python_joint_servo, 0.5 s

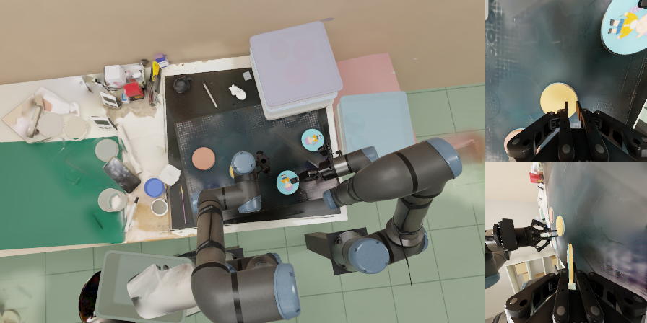R joints -79 -122 -149 11 156 17, 306 -76 62, -11 91 -40, -6 -41 -91, 11. L joints -90 -92 -139 -40 90 76, 362 118 37, 0 0 -100, -97 -24 0, 21. Camera 177 140 1418, 17 -2 -98, -16 -99 -1
right.servo_j([-1.382, -2.134, -2.605, 0.196, 2.727, 0.289])
right.gripper.move(0.011)
left.servo_j([-1.572, -1.600, -2.421, -0.692, 1.576, 1.327])
left.gripper.move(0.021)

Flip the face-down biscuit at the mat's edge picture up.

right.servo_j([-1.257, -2.238, -2.593, 0.500, 2.698, 0.488])
right.gripper.move(0.010)
left.servo_j([-1.461, -1.586, -2.436, -0.690, 1.576, 1.410])
